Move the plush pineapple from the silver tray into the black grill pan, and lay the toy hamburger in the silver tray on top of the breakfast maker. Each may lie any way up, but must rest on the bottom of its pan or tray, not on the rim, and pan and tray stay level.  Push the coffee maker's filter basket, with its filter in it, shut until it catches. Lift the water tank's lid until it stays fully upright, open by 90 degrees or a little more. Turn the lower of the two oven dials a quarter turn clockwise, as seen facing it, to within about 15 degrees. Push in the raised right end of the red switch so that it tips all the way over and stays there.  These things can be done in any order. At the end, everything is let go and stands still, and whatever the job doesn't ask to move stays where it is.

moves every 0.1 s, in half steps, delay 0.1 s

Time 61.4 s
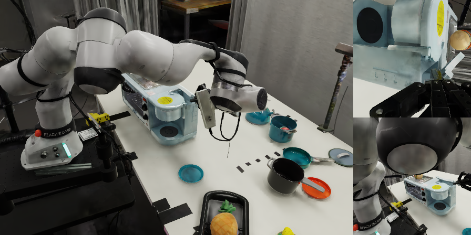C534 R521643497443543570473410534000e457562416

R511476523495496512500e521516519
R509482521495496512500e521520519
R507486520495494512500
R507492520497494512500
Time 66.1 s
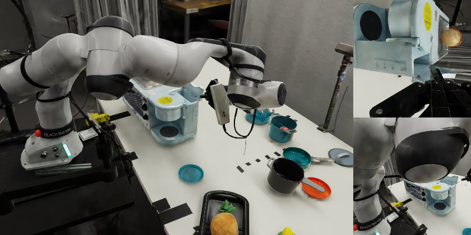C534 R529636489439541568477409535000e461568419

R510464463498502500540
R513448447498500500540
R514438435498500500540
R516440441498500502540
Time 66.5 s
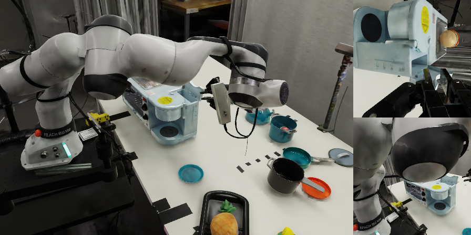C534 R530631483440542568477409535028e461567418

R515448451498500502540
R514462467498500502540
R511472479498500502540
R509482489498500504532
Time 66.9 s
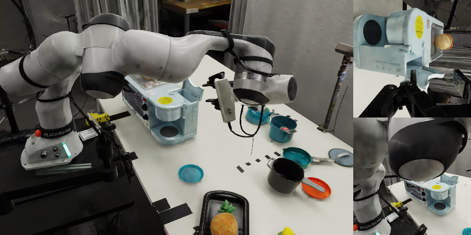C534 R531625477440542568476410535064e460566417

R508488496498500504524
R506492498498500504515
R506494500498502504506
R506494502
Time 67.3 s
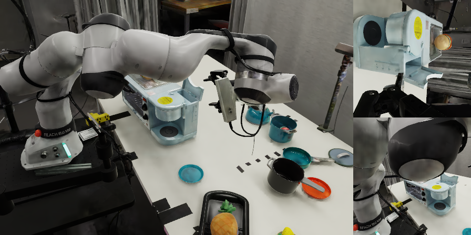C534 R531624476440542568476410535088e460566417

R506494502
R506494502
R506494502
R506498504
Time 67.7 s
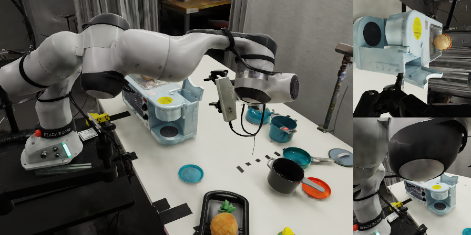C534 R531623476440542568477410536088e460566417

R504500504
R502504502
R502504500
R502504500
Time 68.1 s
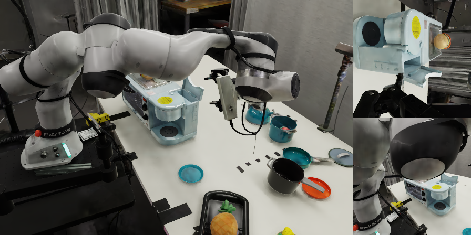C534 R532623476440542568477410536088e460566418

hold
hold
hold
hold
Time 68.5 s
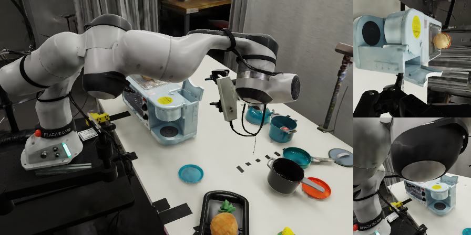C534 R532623476440542568478409536088e461567418

hold
hold
hold
hold
